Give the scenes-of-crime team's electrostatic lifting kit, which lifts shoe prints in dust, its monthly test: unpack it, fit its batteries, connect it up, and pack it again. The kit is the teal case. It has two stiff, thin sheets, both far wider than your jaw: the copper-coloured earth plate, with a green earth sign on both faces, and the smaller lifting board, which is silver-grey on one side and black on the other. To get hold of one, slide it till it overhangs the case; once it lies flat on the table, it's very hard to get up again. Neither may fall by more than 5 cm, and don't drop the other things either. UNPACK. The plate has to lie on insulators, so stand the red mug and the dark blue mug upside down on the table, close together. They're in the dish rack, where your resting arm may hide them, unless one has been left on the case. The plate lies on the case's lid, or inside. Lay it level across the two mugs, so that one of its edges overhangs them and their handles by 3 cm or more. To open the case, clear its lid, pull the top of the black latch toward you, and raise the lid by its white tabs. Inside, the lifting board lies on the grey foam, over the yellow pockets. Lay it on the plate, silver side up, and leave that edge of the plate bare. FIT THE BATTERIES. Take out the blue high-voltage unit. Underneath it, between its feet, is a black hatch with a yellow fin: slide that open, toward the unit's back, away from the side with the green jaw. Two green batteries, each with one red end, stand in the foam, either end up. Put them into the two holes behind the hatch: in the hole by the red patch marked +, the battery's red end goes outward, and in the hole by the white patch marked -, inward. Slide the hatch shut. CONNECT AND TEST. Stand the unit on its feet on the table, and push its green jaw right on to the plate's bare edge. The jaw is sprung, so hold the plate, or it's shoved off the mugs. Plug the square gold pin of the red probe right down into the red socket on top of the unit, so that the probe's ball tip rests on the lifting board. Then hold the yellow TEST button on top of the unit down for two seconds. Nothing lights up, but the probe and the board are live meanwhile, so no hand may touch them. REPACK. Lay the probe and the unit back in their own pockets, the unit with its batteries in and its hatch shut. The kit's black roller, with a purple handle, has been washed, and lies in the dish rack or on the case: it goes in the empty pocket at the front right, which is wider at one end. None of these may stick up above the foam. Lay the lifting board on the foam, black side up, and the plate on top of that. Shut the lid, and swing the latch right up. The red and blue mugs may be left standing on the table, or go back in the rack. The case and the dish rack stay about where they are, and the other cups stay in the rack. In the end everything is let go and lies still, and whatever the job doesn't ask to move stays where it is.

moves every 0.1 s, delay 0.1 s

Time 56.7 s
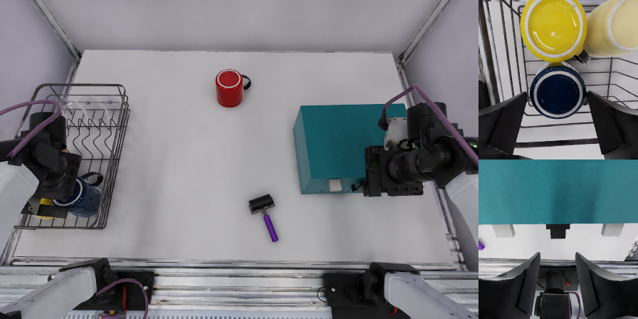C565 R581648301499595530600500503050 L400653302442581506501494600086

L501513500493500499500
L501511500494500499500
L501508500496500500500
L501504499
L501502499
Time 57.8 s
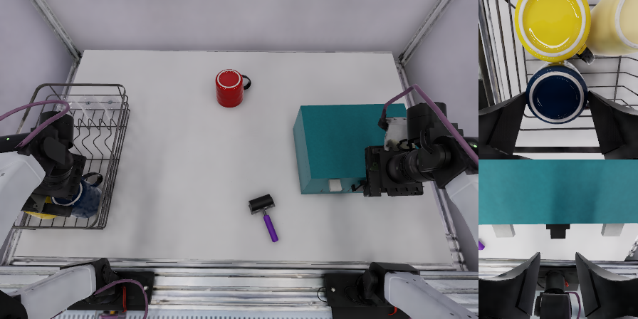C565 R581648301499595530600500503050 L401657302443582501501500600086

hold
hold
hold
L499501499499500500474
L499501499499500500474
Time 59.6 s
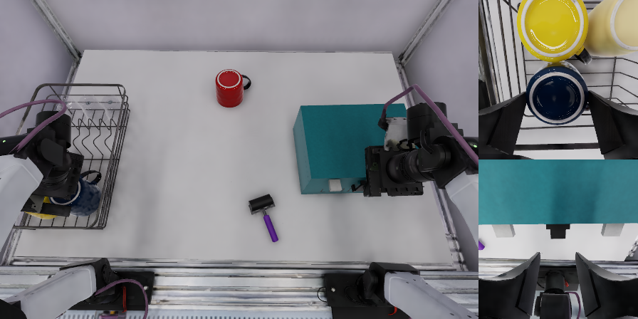C565 R581648301499595530600500503050 L401654302442581505500495600086

L495440504507499501490
L496434505498501500490
L497431504490502498490
L499435497484502497490
L501456489486501497490
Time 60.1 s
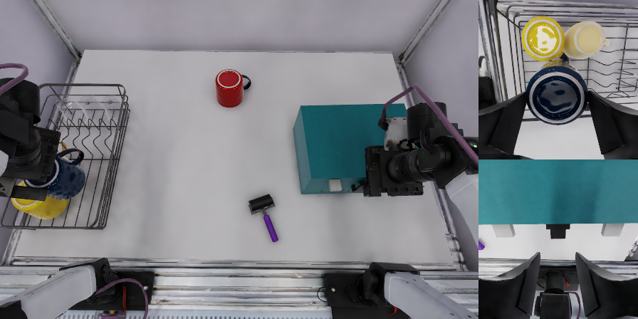C565 R581648301499595530600500503050 L399632307442581508501491600086

L502475484491501498490
L508470496505508500490
L512452517518514502490
L519433543529522503490
L526423560535528503490
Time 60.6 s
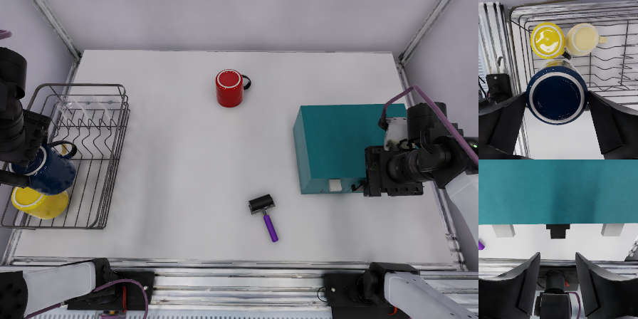C565 R581648301499595530600500503050 L400621309442582506507498600086

L534425569534533503490
L540429575532535504490
L550437581528538505490
L558442586526539506490
L568453585523540506490
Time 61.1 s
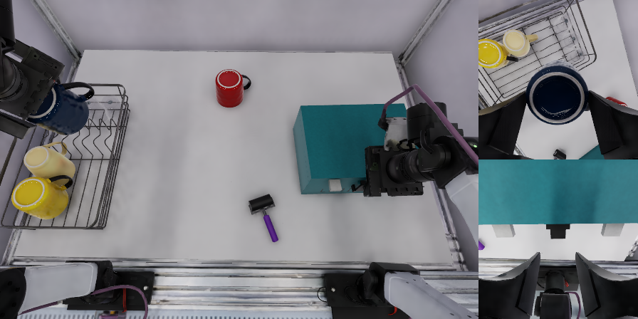C565 R581648301499595530600500503050 L414601332451572550546473585086

L575459581522541506490
L581474572518540505490
L585484565515538505490
L585498554512535504490
L585508547509533503490
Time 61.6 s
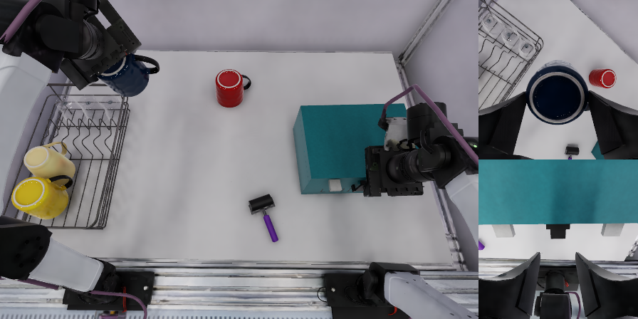C565 R581648301499595530600500503050 L442605357475568569582477552086

L578515536507529502490
L572521529505525501490
L563524522504521501490
L557525518502518500490
L551524514502516499490
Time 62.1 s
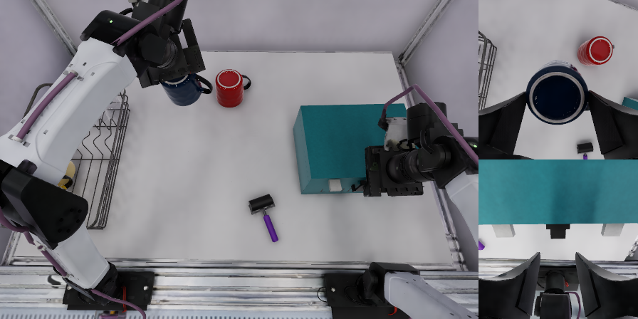C565 R581648301499595530600500503050 L468624365490573567596490525086

L547523513502514498490
L543519511503512498490
L540518510502511497490
L536517509502509497490
L533517508502508497490
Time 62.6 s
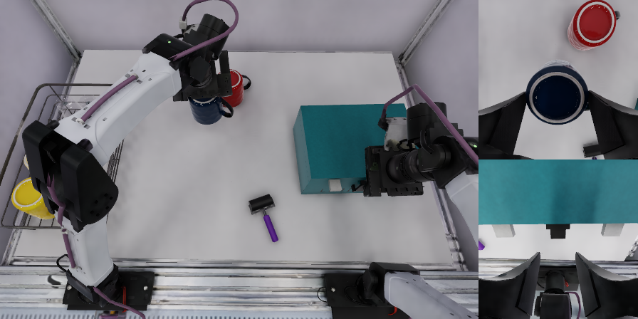C565 R581648301499595530600500503050 L482643365493580560599500511086

L531514508502507496490
L530512509503507496490
L529508512503506495490
L529505515504505494490
L529501518505505493490
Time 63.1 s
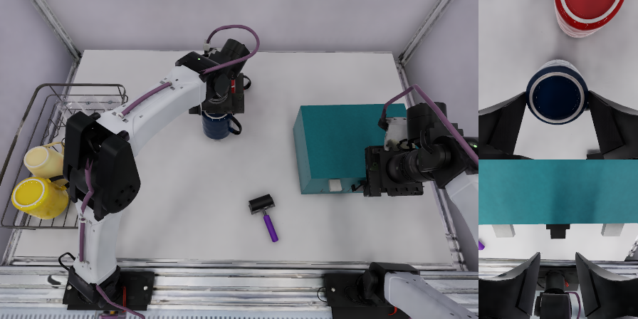C565 R581648301499595530600500503050 L488659363492585552600507505086

L530496521507504492490
L529492521507504492490
L526497518506504493490
L521496513505503494490
L516496509504503495490
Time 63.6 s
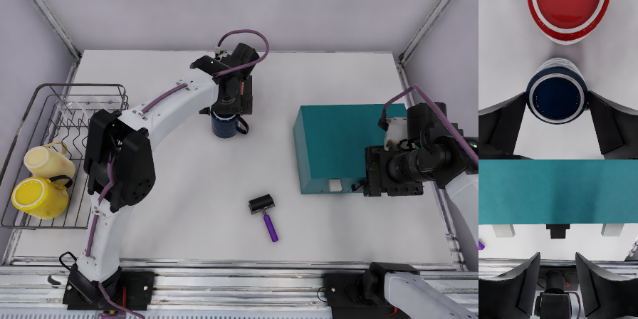C565 R581648301499595530600500503050 L493663367494584554600505503086

L514496507503503495490
L513495506503503495490
L513495506503503495490
L513496506503503495490
L512495506502502495490
L510495504502502496490
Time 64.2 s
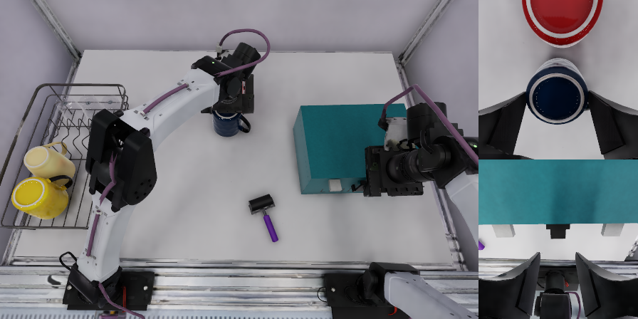C565 R581648301499595530600500503050 L495663368495583555600504502086

L507495502501501497490
L504495501
L502495500
L500495501
L500495501
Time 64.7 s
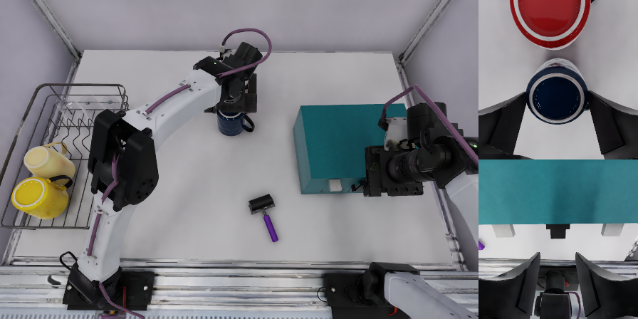C565 R581648301499595530600500503050 L497663369498583555600501501086

L500495501
L499495501
L499495501
L499495501
L499495501
L499496501
L498497501
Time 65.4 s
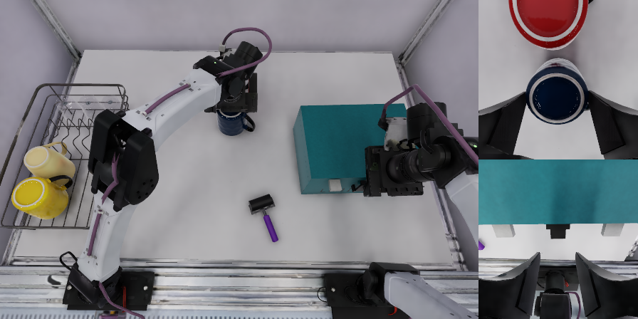C565 R581648301499595530600500503050 L498662369499583555600501501086

L498498500
L498498500
L499498501
L498498501
L498498501
L499498501
L499498501
L499498501
L499498501
L499498501501500500514
L499498501
L499498501
hold
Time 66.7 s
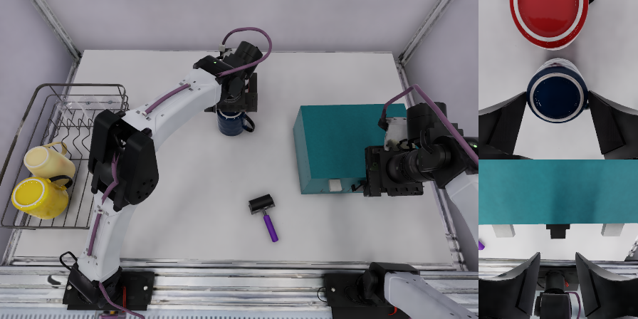C565 R581648301499595530600500503050 L497662369499583555600501501086

hold
hold
hold
hold
hold
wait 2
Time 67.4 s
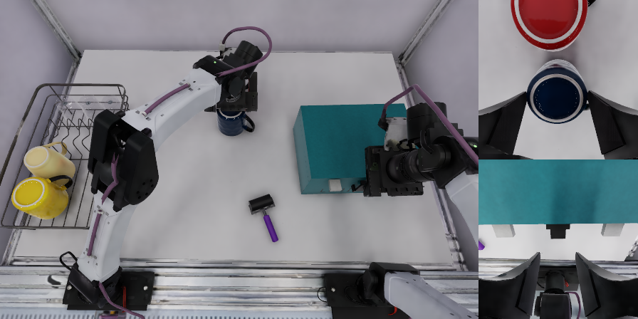C565 R581648301499595530600500503050 L497662369499583556600501501086

L499502498
L499504498
L499504498
L499504498
L500503498
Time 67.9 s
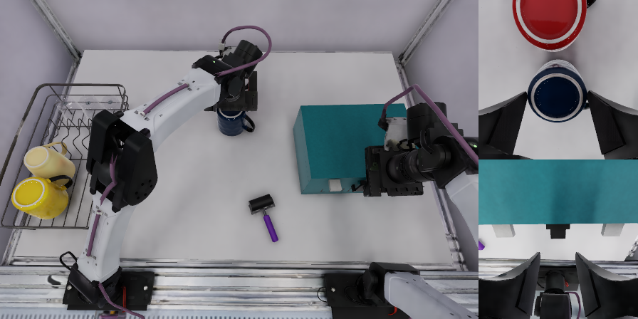C565 R581648301499595530600500503050 L497661369499582557600500501086

L500503498
L499503499
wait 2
L500486499502500499500
L501471499504500497500
L508458503509507494500
L515449508514514492500
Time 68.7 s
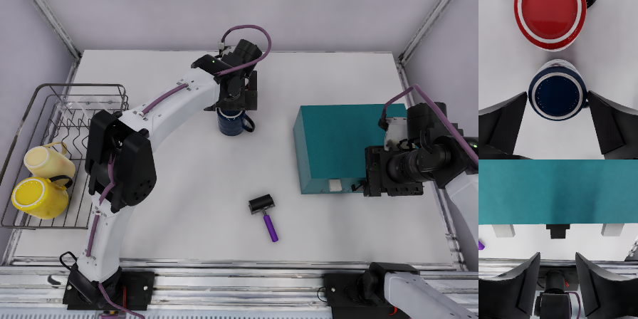C565 R581648301499595530600500503050 L497659369500582558600500501086

L527454514518523493500
L538463520521531493500
L545472523523535496500
L548476521525538498500
L549471519529538499500
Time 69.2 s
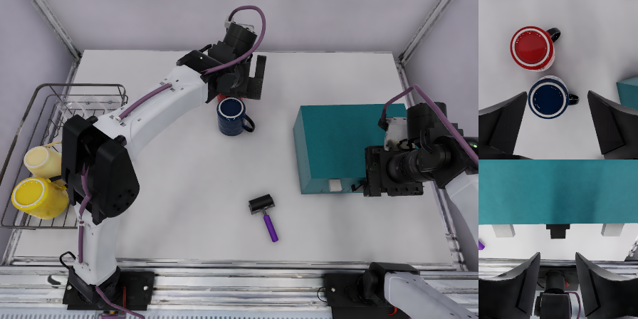C565 R581648301499595530600500503050 L504645374521568570597496474086

L549464518532538499500
L548456515535536499500
L547451514537535499500
L544450509539534500500
L542451506541533501500
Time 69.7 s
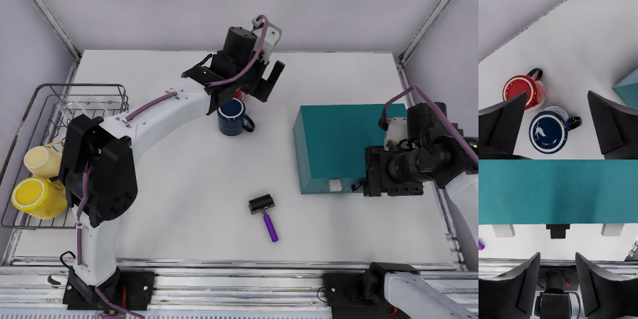C565 R581648301499595530600500503050 L517639380549547574579513440086

L539452501542531502500
L538452497543529503500
L536451492544527503500
L534451488546526503500
L530452483547525503460
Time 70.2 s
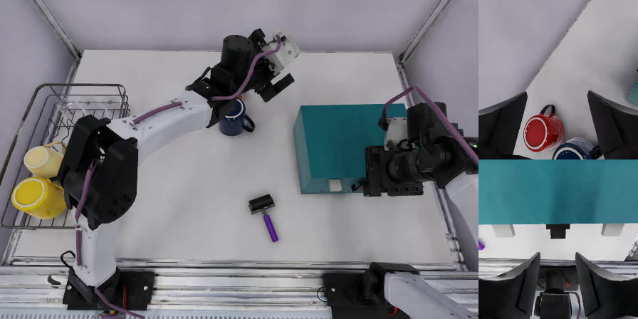C565 R581648301499595530600500503050 L527631380570521569555545430086

L527454479548524503460
L523458473548522503470
L521460468549521503500
L518467461549520504500
L515472455550519504500
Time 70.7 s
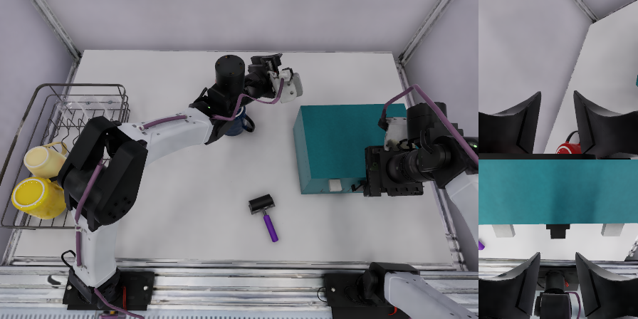C565 R581648301499595530600500503050 L533625374584498554534579449045

L509485446549519505500
L505496438549519506500
L500514432544518507500
L496526429539518508500
L495533437529515507500
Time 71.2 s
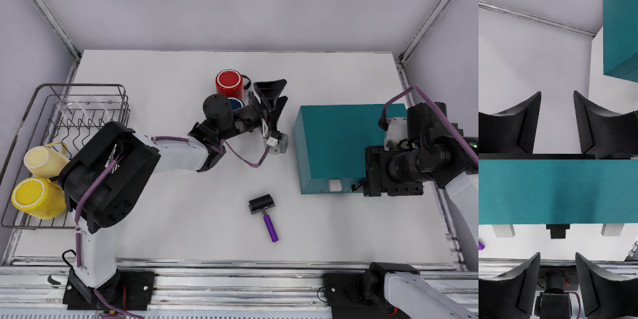C565 R581648301499595530600500503050 L533632356594490532516598485045

L495535446520513507500
L496533459512510505500
L497539467505509506500
L498543474500507507500
L499549478497506507500
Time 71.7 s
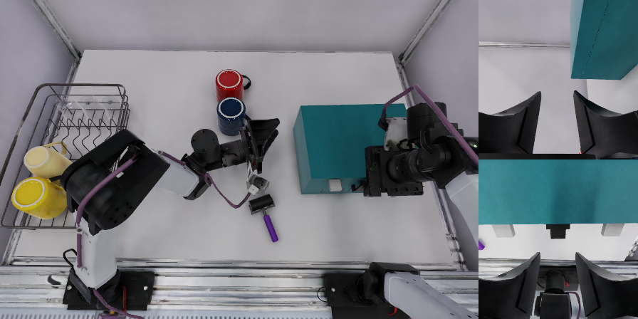C565 R581648301499595530600500503050 L528644339598494521505600501045

L501540484496505506500
L503529488497505504500
L505517492498505502500
L505513493499505501500
L505513493499504501500
